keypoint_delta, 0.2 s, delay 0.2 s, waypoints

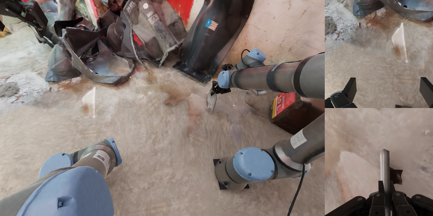R 336 685 572, -37 93 2, 92 37 -11, 7. L -400 236 418, -28 93 24, 96 25 14, 87. Camera 749, 2 83 56, 100 -3 0

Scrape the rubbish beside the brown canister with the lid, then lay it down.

R517501505506502486494497492 L500499501505502499496499498
